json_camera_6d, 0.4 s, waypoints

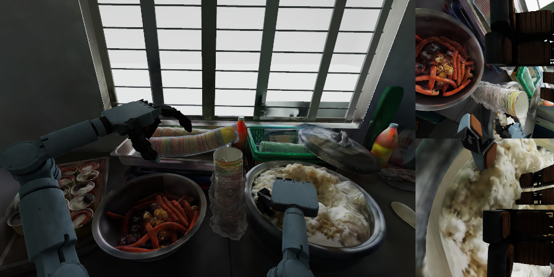R 215 214 615, -1 85 53, -69 38 -61, 48, tips -74 -71 110, -82 -128 117, -60 -142 115, -14 -81 61, 5 -92 53. L -117 18 527, 23 84 49, 46 -54 71, 115, tips -79 57 118, -103 184 107, -80 198 102, -12 82 61, 8 92 53. Base. Camera 617, 0 -90 -44
{"right": {"position": [0.215, 0.214, 0.615], "rotation": [0.721, 0.374, -0.583, -0.693, 0.380, -0.613], "gripper": 0.048, "thumb": [-0.074, -0.071, 0.110], "index": [-0.082, -0.128, 0.117], "middle": [-0.060, -0.142, 0.115], "ring": [-0.014, -0.081, 0.061], "little": [0.005, -0.092, 0.053]}, "left": {"position": [-0.117, 0.018, 0.527], "rotation": [-0.859, -0.067, 0.508, 0.460, -0.540, 0.705], "gripper": 0.115, "thumb": [-0.079, 0.057, 0.118], "index": [-0.103, 0.184, 0.107], "middle": [-0.080, 0.198, 0.102], "ring": [-0.012, 0.082, 0.061], "little": [0.008, 0.092, 0.053]}, "base": [0.000, 0.000, 0.000]}

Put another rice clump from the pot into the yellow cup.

{"right": {"position": [0.215, 0.218, 0.616], "rotation": [0.722, 0.371, -0.585, -0.692, 0.380, -0.614], "gripper": 0.047, "thumb": [-0.074, -0.072, 0.109], "index": [-0.082, -0.128, 0.117], "middle": [-0.060, -0.142, 0.115], "ring": [-0.014, -0.081, 0.062], "little": [0.005, -0.092, 0.053]}, "left": {"position": [-0.117, 0.018, 0.527], "rotation": [-0.858, -0.067, 0.508, 0.460, -0.540, 0.705], "gripper": 0.116, "thumb": [-0.078, 0.057, 0.118], "index": [-0.103, 0.183, 0.107], "middle": [-0.080, 0.198, 0.102], "ring": [-0.012, 0.082, 0.061], "little": [0.008, 0.092, 0.053]}, "base": [0.000, 0.000, 0.000]}
